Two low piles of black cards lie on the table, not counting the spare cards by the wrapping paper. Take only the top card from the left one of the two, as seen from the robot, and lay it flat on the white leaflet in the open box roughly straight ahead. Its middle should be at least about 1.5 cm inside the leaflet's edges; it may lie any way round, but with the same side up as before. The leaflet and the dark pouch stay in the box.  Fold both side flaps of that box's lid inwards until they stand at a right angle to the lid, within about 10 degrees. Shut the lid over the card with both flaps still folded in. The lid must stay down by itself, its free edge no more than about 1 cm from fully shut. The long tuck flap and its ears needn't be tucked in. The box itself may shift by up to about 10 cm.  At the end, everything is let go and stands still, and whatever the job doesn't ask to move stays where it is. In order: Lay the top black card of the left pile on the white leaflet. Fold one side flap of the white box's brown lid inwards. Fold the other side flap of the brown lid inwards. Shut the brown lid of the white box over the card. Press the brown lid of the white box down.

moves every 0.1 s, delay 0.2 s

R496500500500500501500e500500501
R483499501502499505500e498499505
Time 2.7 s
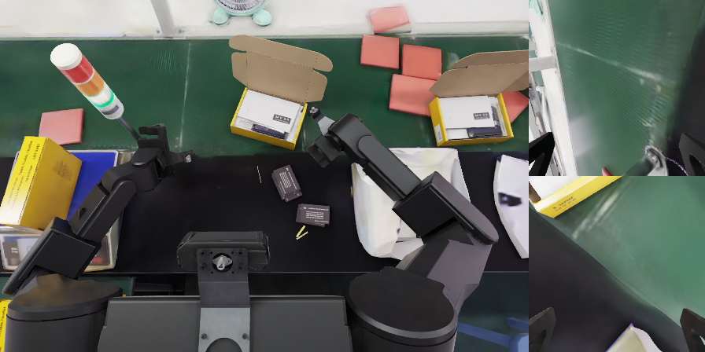C570 R546704346500596529574481565099e605658279 L429702347498563577502577437099e378671253

R468499500503499511500e496497509
R454496498505498514500e494494514
R445492496506498516500e493491519
R440492491505498518500e491490522
R440494486504499517500e489490523
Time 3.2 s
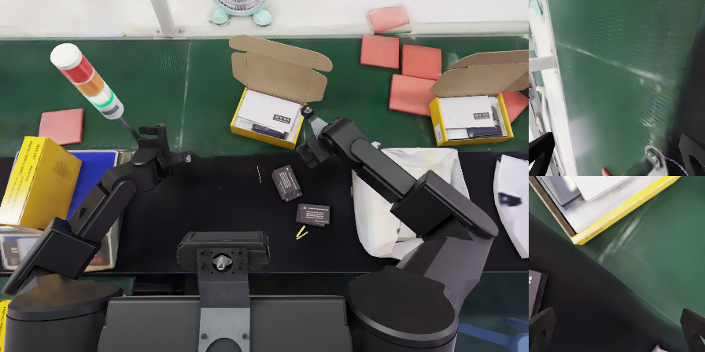C570 R533705346482593533579494561099e603656283 L429702347498563577502577437099e378671253

R445496483504501516500e487489524
R453499479503502514500e487487525
R465503476502504509500e487486524
R477506476502505505500e486486523
R485508475503505502500e486486522
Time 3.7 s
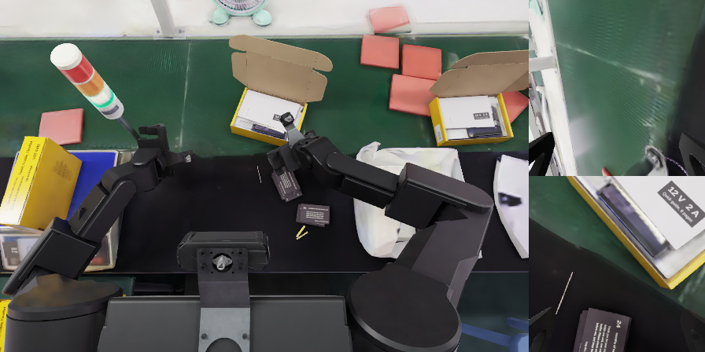C570 R513706339463584540584512553099e599651291 L429702347498563577502577437099e378671253

R497510476503505498500e487486520
R503509477503503495500e488487518
R508506480504502494500e489488516
R508504483503501494500e490490513
R506501487503500495500e492493510
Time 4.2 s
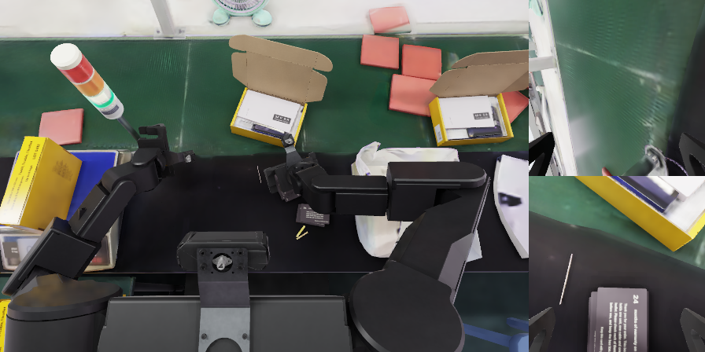C570 R515713329474583550592506538099e594645300 L429702347498563577502577437099e378671253

R500498493502499497500e493495507
R495497496e495497505
R493496500501497501500
R493496500
R495496501
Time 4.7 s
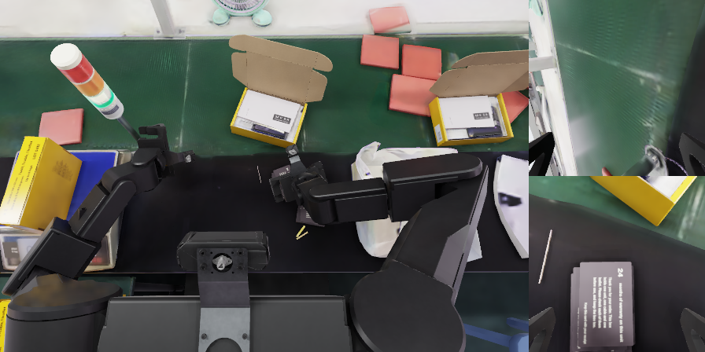C570 R519714325480583552593499537099e592643303 L429702347498563577502577437099e378671253

R495496501
R495496501
R495497500
R496498499
R498499499
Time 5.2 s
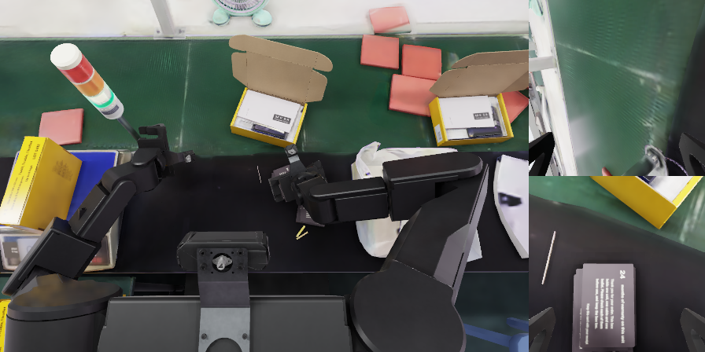C570 R518714326479583552593499538099e592642303 L429702347498563577502577437099e378671253

hold
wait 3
R499507499501500500495
R499512497501500500495
R501514496499501499492
R503517494498501499492
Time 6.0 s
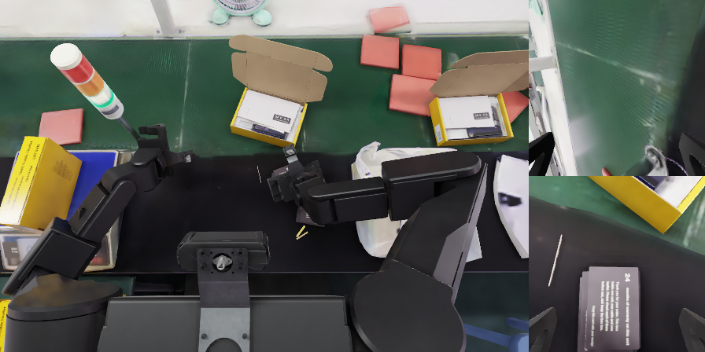C570 R516713326477581554592500539094e591643304 L429702347498563577502577437099e378671253

R504517496498501499492
R505515497498501498492
R505514498499502498492
R504514499499501499492
R504515498499501499492
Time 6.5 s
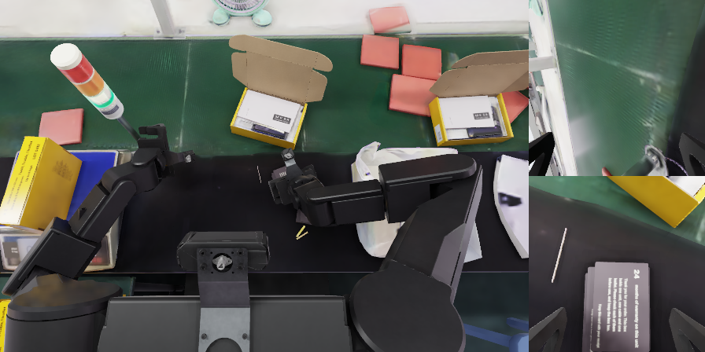C570 R516716324477582553592501540080e590644303 L429702347498563577502577437099e378671253

R507513500500502498492
R506512499499502498492
R505511498499501499492
R505511498499501499494
R506511498
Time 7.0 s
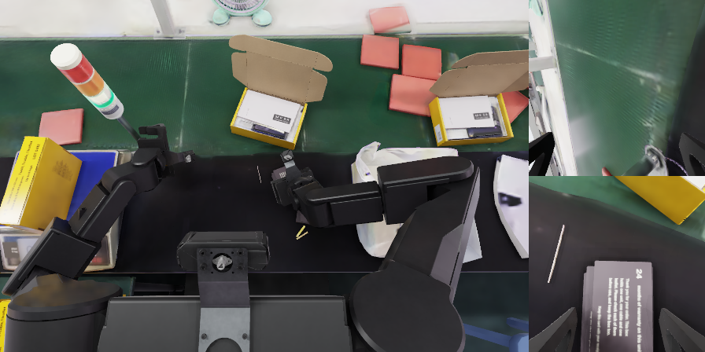C570 R515718324476581553592501540062e590646303 L429702347498563577502577437099e378671253

R507510499499502498500
R506509499
R505509498
R505509498
R503506499
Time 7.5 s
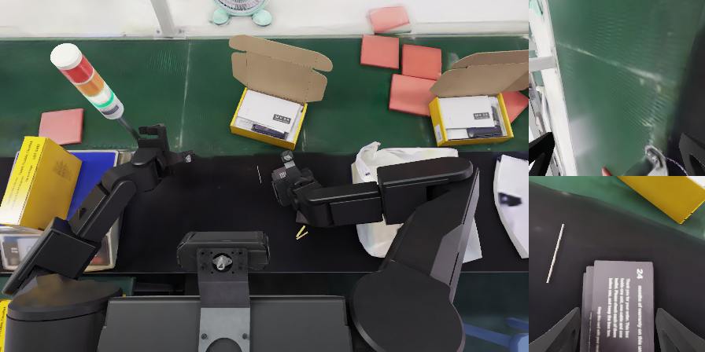C570 R516720324477582553592501540059e590646303 L429702347498563577502577437099e378671253

R502502500
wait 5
R500501501
hold
hold
hold
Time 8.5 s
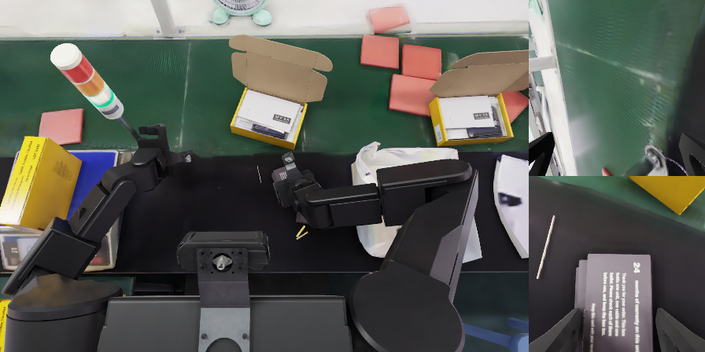C570 R517721324478582552592500539059e590647302 L429702347498563577502577437099e378671253

R500500500500500500495
R500500500500500500495
R500500500500500500492
R500500500500500500492
R500500500500500500493
R500500500500500500494
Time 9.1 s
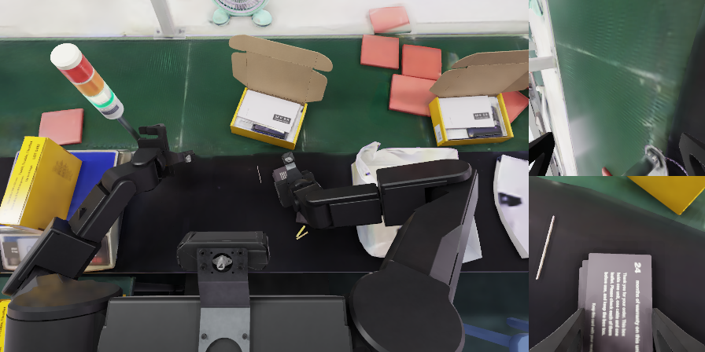C570 R517721324478582552592500539051e590647302 L429702347498563577502577437099e378671253

R500500500500500500495
R500500500500500500506
hold
hold
hold
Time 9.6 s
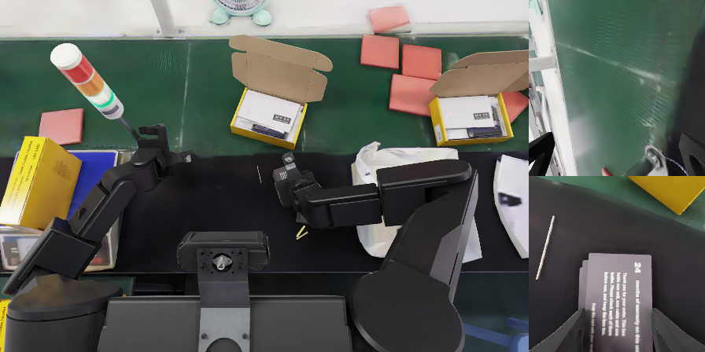C570 R517721324478582552592500539051e590646302 L429702347498563577502577437099e379672255

hold
R500483503 L515495512496498490500
R499466506 L530489524491495480500
R495452521 L537480539492493476495
R488446533502497503500 L537480540492493475495
R489461551503497502500 L531488536490492477495
R489478559503498501500 L532491536490492477500
R497492568503502499500 L534492537490493476500
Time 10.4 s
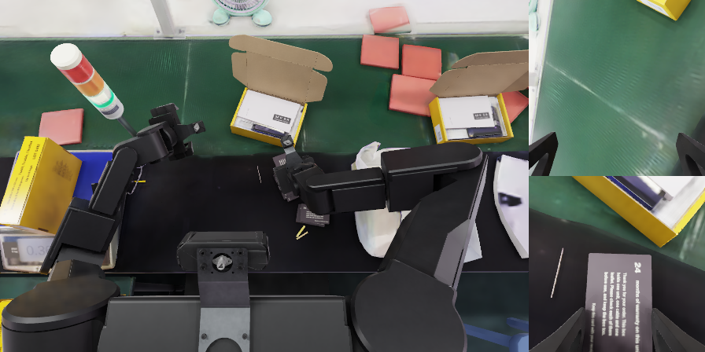C570 R513706333475583550590502543051e589637308 L446696359519573566536557426093e392677268

R495493569502502499500 L533494538489493476500
R496493570503502499500 L531498540488493476500
R495495571503502499500 L532500540488493476500
R499504556502503499500 L526503533490494481500
R502509544503504499500 L521504526492496485500
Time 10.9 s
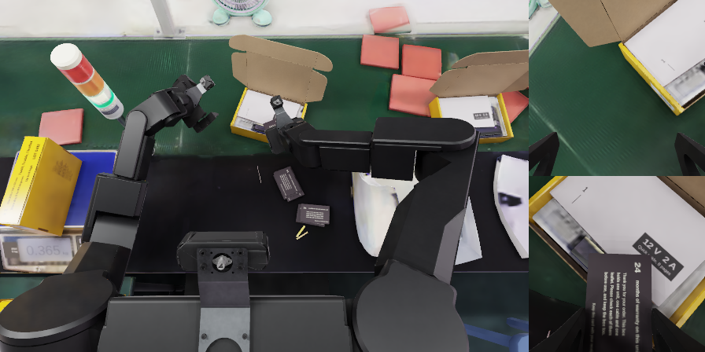C570 R508707358474583549589501545051e582630314 L461693375542570558560526424092e407679281

R503510529 L514504519493497488500
R501509522 L512502516494497491500
R499508513 L510500511497498493500
R499505509 L510499508498499495500
R499500505 L506499505498500497500
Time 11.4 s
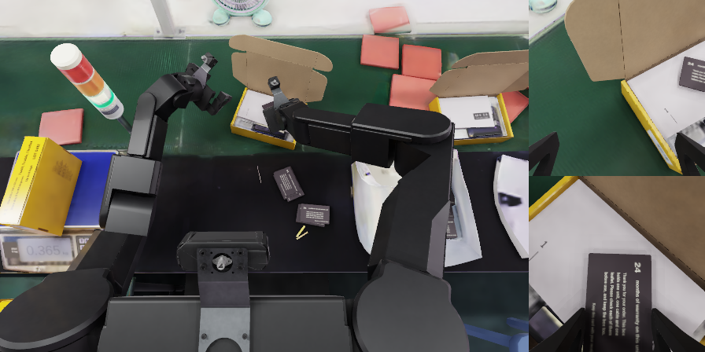C570 R508712374477583551591499542051e574631317 L468694386553566553568504427092e415676290

R500500503 L505497503
L504496503
L505497502
L505497502
L505497502
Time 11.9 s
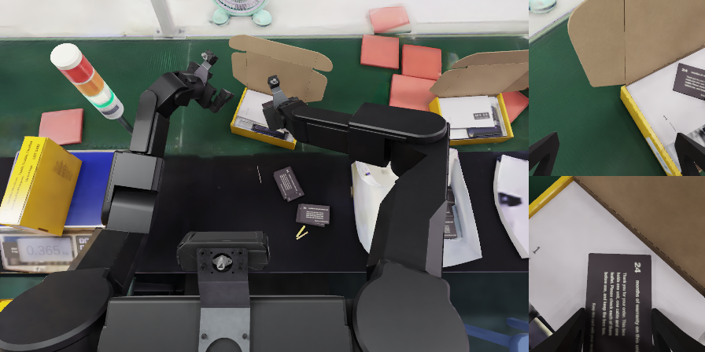C570 R508713376477582552591499542051e573631318 L469694387555565553569501428092e417676291

L504497501
L502498500
hold
hold
R500500500500500501514
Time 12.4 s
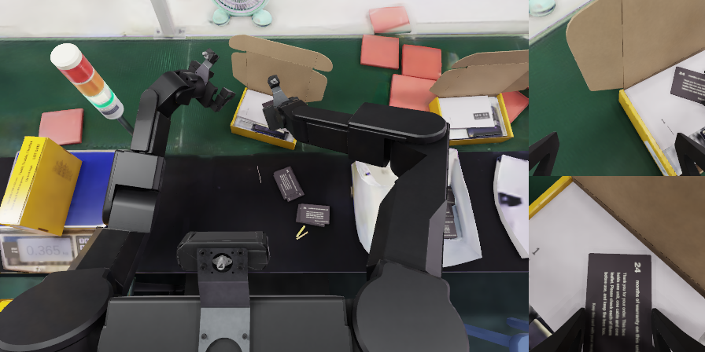C570 R508713376477582552591499542051e573632318 L470694388555565552569500427092e417675291

R500500500500500501510
R500500499500499500505
R499500498
R499500498
hold
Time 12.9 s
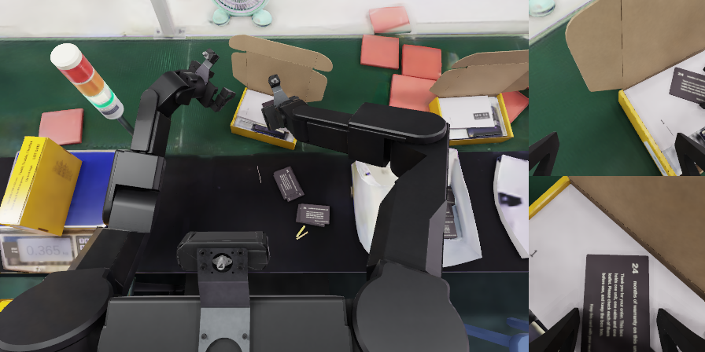C570 R508713377477582552591499542061e573632317 L470693388556565552569500427092e417675291

R505483495503501501500
R511467491506502502500
R521459487508500505511
R531455492510500505511
R539455494511502504516
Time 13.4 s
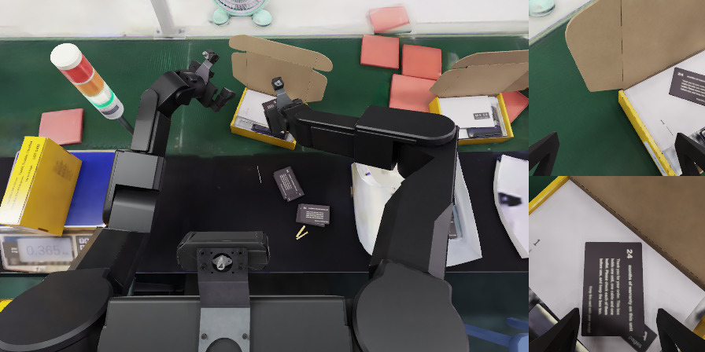C570 R512707372476579556592500540064e580630314 L470693388556565552569500427092e417675291

R538457493511501505511
R528463493508500504512
R522469495507500503507
R513473499507500503507
R509477498505500502500
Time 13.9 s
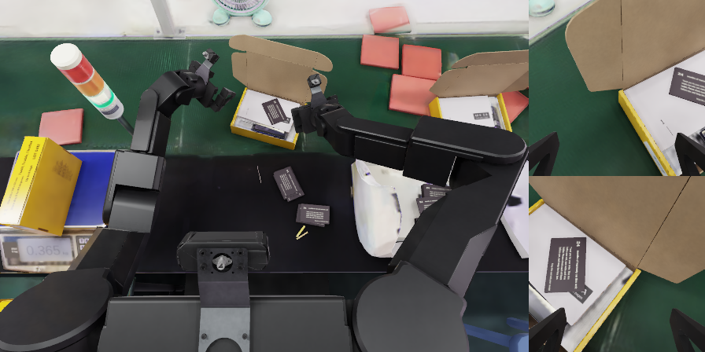C570 R532694369475570567594500535085e599624304 L470694388556565552569500427092e417675291

R507480500504499501500
R506482502504499501500
R503484504504500501500
R499487503503500501500
R497488503
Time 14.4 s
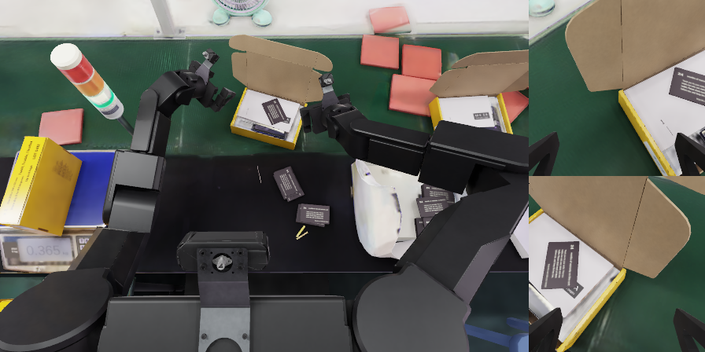C570 R535690368474567569594500535088e604622300 L470694388556565552569500427092e417675291

R498489503
R498489503
R498490503
R499491503
R501494502
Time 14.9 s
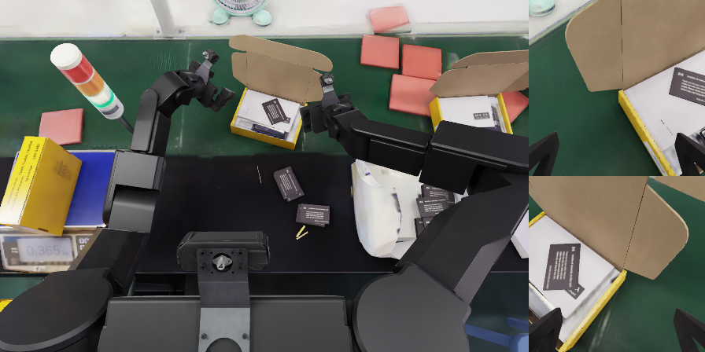C570 R534689368473566570593501536088e604621300 L470694388556565552569500427092e417675291

R501497501
R501498501
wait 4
R502500509 L506502508500502500500
R504500517 L513503515500504500500
R508501525 L517504521499504501500
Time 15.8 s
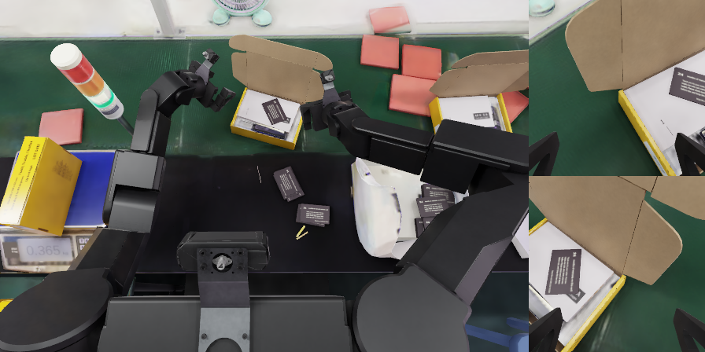C570 R533687368471565570593501537088e604620300 L471693388557563552568500427092e418674293

R511503528500503499500 L518505520499505501500
R502504526 L517509517498503502500
R498504526 L515511517498500502500
R492504524 L521508512
R489504522 L524507507
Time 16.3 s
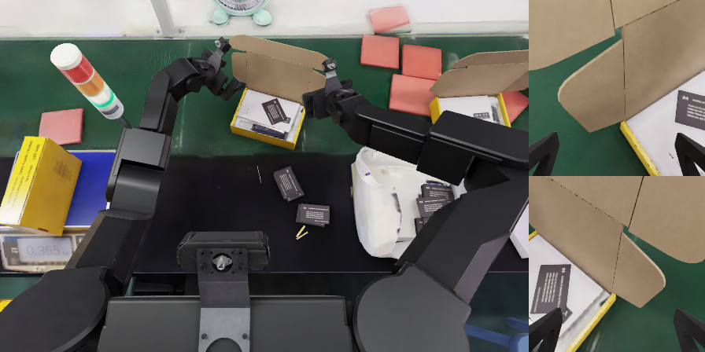C570 R535687379472565571593500537088e601620303 L480694398560562550564500423092e423666302

R492503514 L515504503
R498503507 L505503501
R503503504 L496502501
R503503503 L496502501
R497501496 L496500494
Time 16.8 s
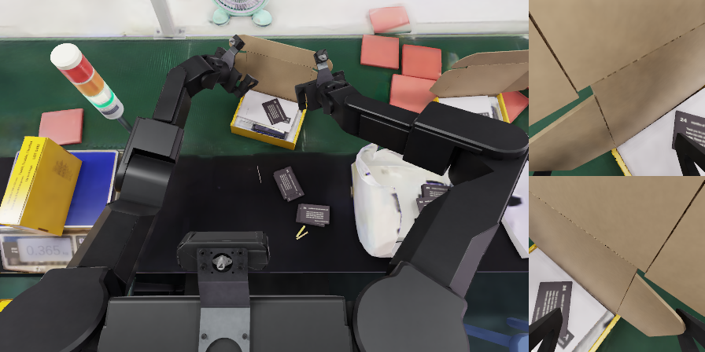C570 R532687384472564571593500537088e597621306 L487695400560563549563499423092e428663306

R489499487 L495499486
R482498479 L495496479
R475498472499496501500 L494498476
R476501475499496501500 L492498479
R476503478499496501500 L491497484
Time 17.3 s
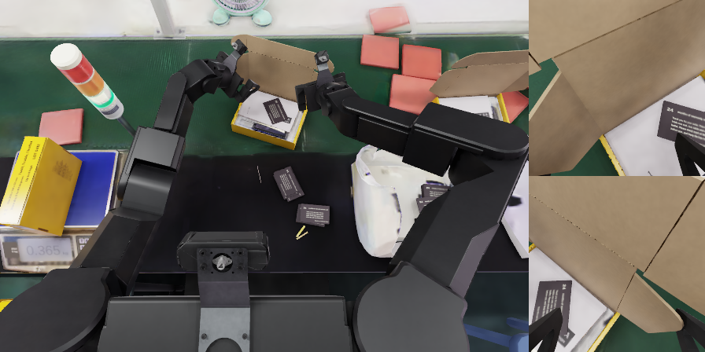C570 R532686381476564573595499532088e597621306 L488695394560565547563499422092e428668302

R479504482 L493497487
R482505486499497501500 L493499492
R483506489499497501500 L495501494
R485507491 L496502494
R484507491 L498502493
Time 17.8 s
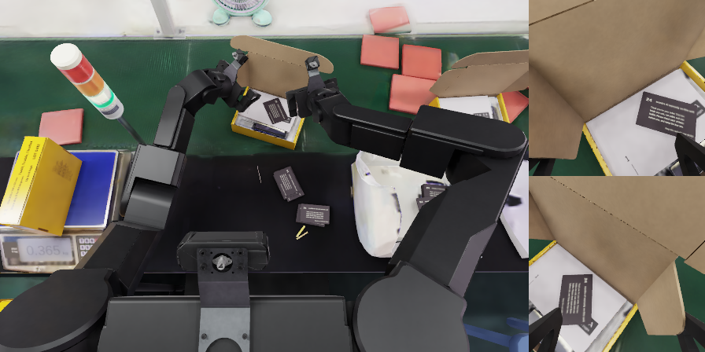C570 R526684377475564572594499534088e596621307 L489694387560564548563500422092e427675295

R483507490498497500500 L499502493
R484507491498498500500 L501502493
R483507491 L501502493
R485507491499497501500 L501502494
R489507491498497501500 L501502496
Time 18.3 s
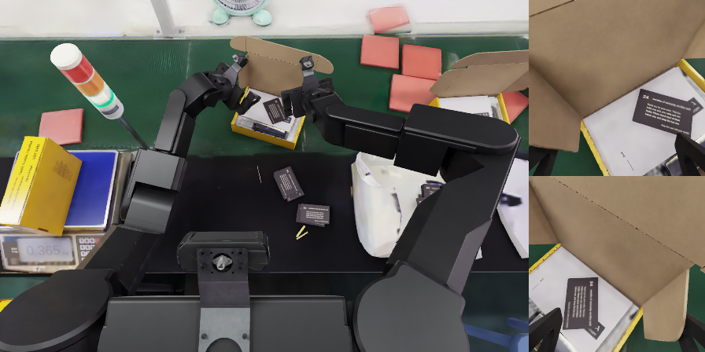C570 R522684377475564573594499533088e593622309 L489694385559564549564501423092e427676293

R493508491 L501501497
R494507492 L500502497
R494507492 L500502497
R494507492 L500502497
R494506493 L500502498
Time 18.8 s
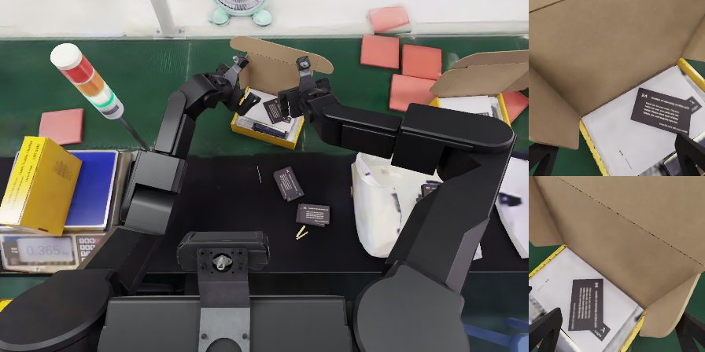C570 R521684376475564573594499534088e592622309 L489694384559564549564501423092e427677293

R495503495
R497501497
R499501498
hold
hold
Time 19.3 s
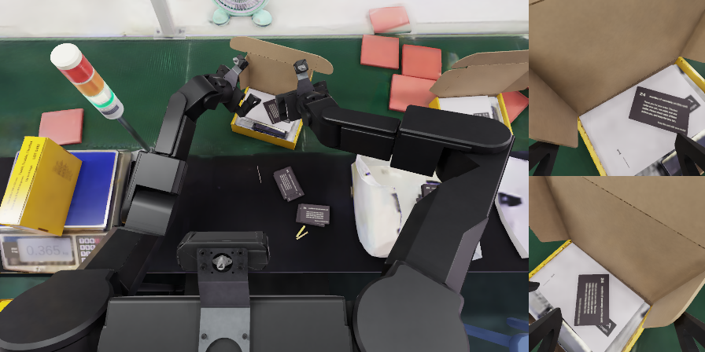C570 R519685375473565572594500535088e592623309 L489694384559564549563500423092e427677292

hold
L502500499
L504500498
L506499498
L507499498
L507499498
L505499498
L504499499
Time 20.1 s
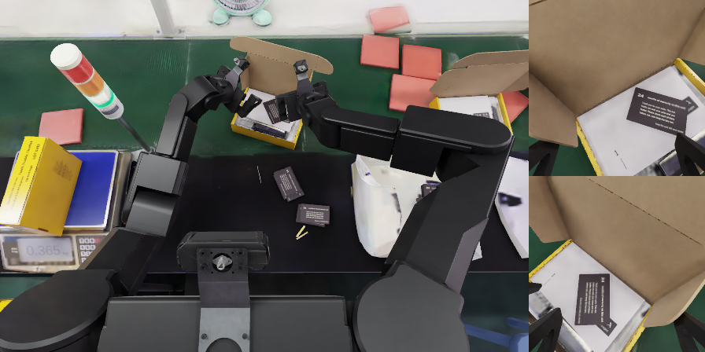C570 R519686374473565571594500535088e592623309 L490694383559564549564500423092e428678292

L504500499
L504500499
L503500500
hold
hold
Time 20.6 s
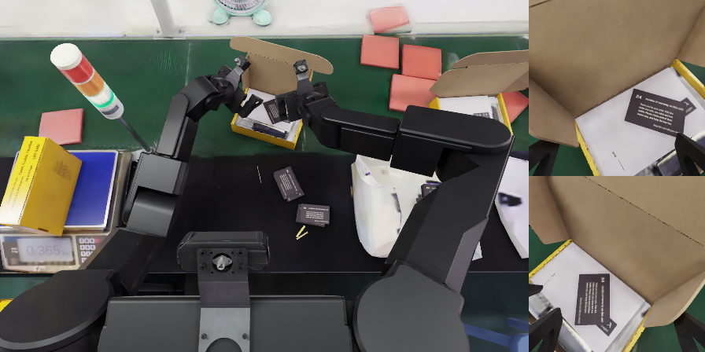C570 R519686374473565571594500535088e592623309 L490694383559564549564500423092e428678292

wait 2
R504498499 L496500500
R509496497 L492499500
R507474495500499499500 L476494492500498500500
R510453496499499498500 L460490484500495501500
R499445506498493493505 L449484478502486501500
R492455511495489489505 L445480477502479501500
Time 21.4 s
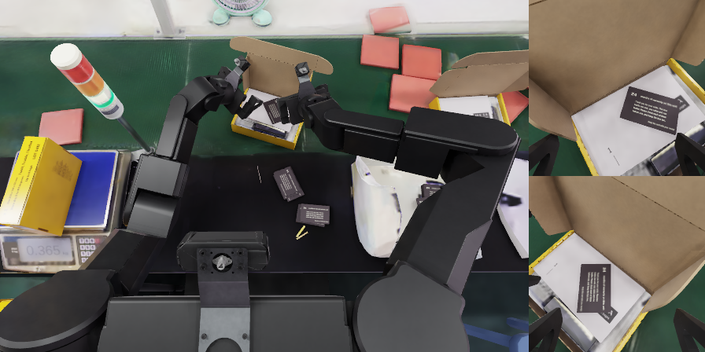C570 R521681371473569567593500537088e593618309 L487692379559564548564498423092e427681287

R490467515491485483507 L454473472503479500500
R487471518488483479505 L456470473504479500500
R495471526493489483505 L465473478505483500500
R501477527496494488500 L473480482504488500500
R506489521494495489500 L479484485502490500500
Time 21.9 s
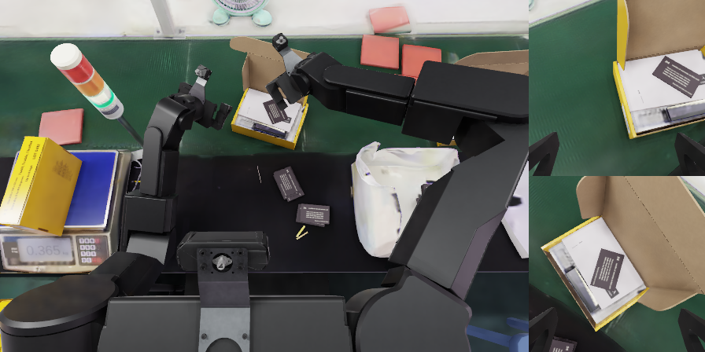C570 R512665372477586545575487564097e586598313 L464684367536565566588499452092e424690271

R506489520494495489500 L478485485501489500500
R504487524495494489500 L489490490502494499500e494502492
R507489527496494490500 L498494496e492500497
R511495528496495490500 L498500498
R513496527495496489500 L494500499
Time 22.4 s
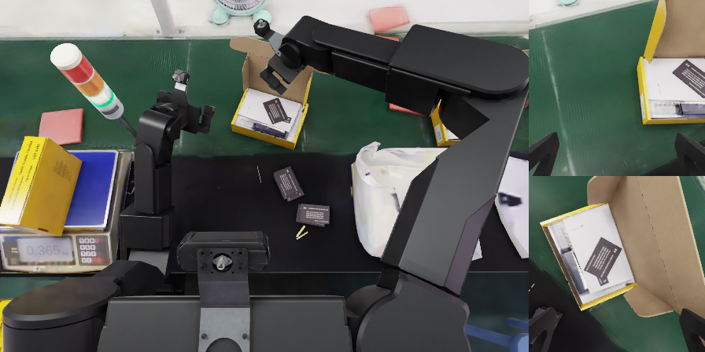C570 R512664377488595528560485579098e575591317 L458679362528564572594499465092e425693265

R511502527496496490500 L494500499
R510509528497496491500 L493500499
R511521521499500495500 L495500499
R511532515501504498500 Le490497501
R509538506500503499500 Le490497501
